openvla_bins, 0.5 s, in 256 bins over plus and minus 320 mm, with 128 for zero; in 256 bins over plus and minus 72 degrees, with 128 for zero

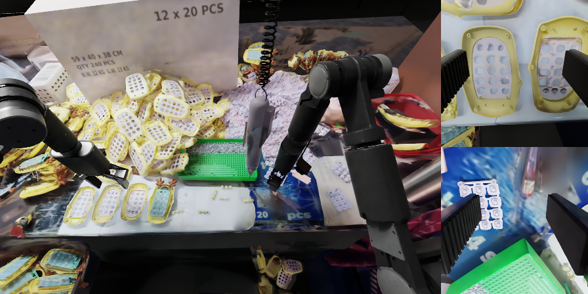R 166 95 585, 2 59 81, -60 65 -46, 54. L -311 112 593, 4 57 82, 100 1 -5, 73. Camera 597, -4 -57 -82

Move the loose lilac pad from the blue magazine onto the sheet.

132 120 143 123 134 115 193 128 128 128 128 128 128 255
